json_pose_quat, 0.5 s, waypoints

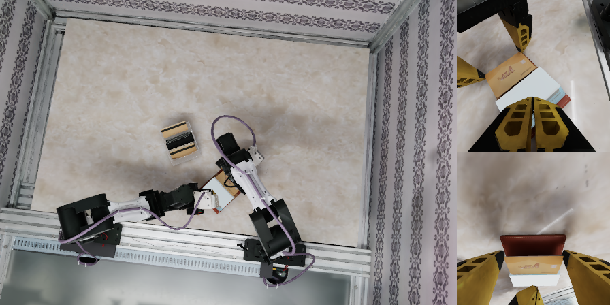R 235 -150 31, -3 1 -100, -65 -76 1, 84. L 157 -82 31, 23 -75 -62, -97 -19 -14, 0. Camera 55 -150 1451, 18 2 -98, 11 -99 0
{"right": {"position": [0.235, -0.150, 0.031], "rotation": [0.001, -0.938, 0.345, 0.018], "gripper": 0.084}, "left": {"position": [0.157, -0.082, 0.031], "rotation": [0.227, 0.674, -0.595, 0.374], "gripper": 0.000}}

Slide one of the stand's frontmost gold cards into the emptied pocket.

{"right": {"position": [0.231, -0.150, 0.030], "rotation": [-0.003, -0.940, 0.342, 0.020], "gripper": 0.080}, "left": {"position": [0.155, -0.078, 0.024], "rotation": [0.218, 0.679, -0.601, 0.361]}}
